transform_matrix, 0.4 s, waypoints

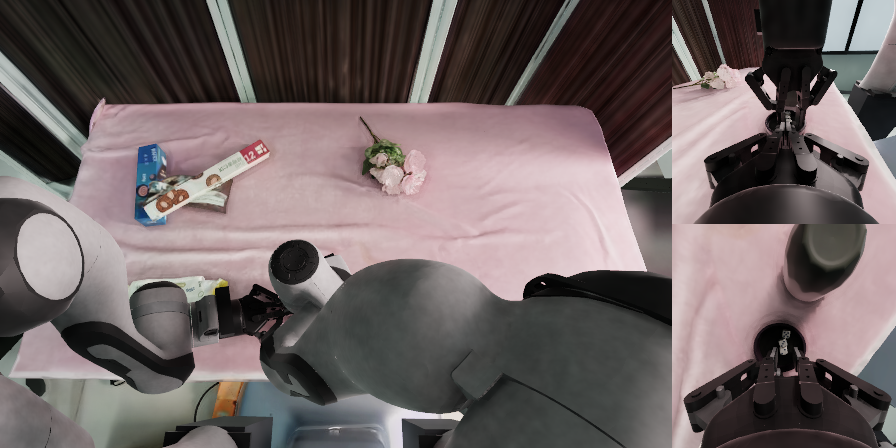R 301 54 28, 0 1 -100, -90 -43 -1, 24. L 301 98 29, 23 -92 -33, -97 -24 -1, 4. Camera 136 -18 855, 41 2 -91, 1 -100 -2
right matrix: 0.426 -0.905 0.000 0.301 -0.905 -0.426 0.011 0.054 -0.010 -0.005 -1.000 0.028; gripper: 0.024
left matrix: 0.070 -0.970 0.232 0.301 -0.323 -0.242 -0.915 0.098 0.944 -0.011 -0.330 0.029; gripper: 0.004

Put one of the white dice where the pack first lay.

right matrix: 0.435 -0.900 0.003 0.302 -0.900 -0.435 0.007 0.056 -0.005 -0.006 -1.000 0.028
left matrix: 0.091 -0.969 0.231 0.297 -0.331 -0.248 -0.911 0.100 0.939 0.006 -0.343 0.023
